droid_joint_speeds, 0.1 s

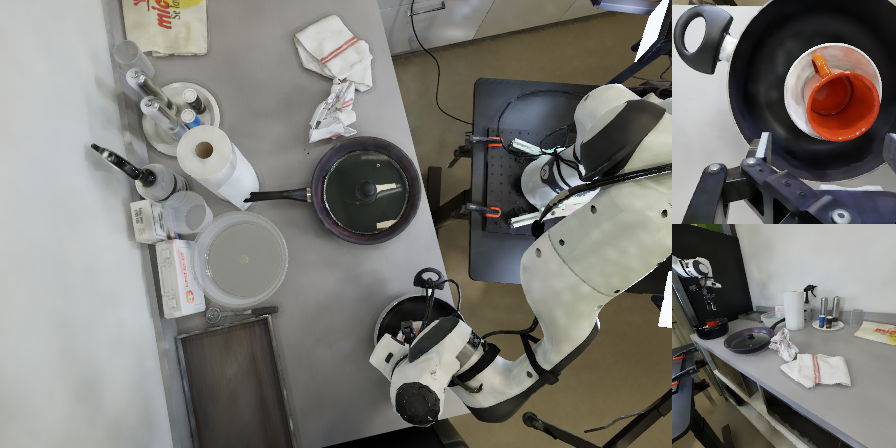R joints 41 23 10 -110 -1 122 33, 356 451 203, -18 -10 -98, -32 95 -4, 88. Camera 554 298 1185, 1 -13 -99, -100 -8 0

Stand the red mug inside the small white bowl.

done
